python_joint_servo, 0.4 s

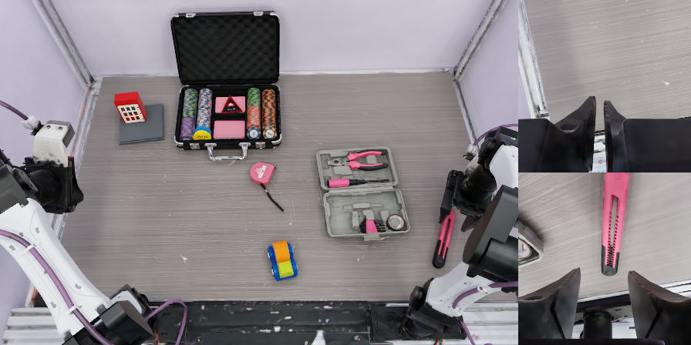R joints -27 93 63 -61 -1 -4, 215 -411 78, 1 2 -100, -39 -92 -2, 46. L joints 40 63 79 -77 30 41, 201 391 274, 65 -11 -75, -16 -99 0, 10. Camera -156 19 971, 49 2 -87, 0 -100 -2
right.servo_j([-0.478, 1.617, 1.102, -1.057, -0.024, -0.070])
right.gripper.move(0.046)
left.servo_j([0.706, 1.094, 1.383, -1.343, 0.528, 0.723])
left.gripper.move(0.010)

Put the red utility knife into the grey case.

right.servo_j([-0.494, 1.616, 1.080, -1.053, -0.003, -0.061])
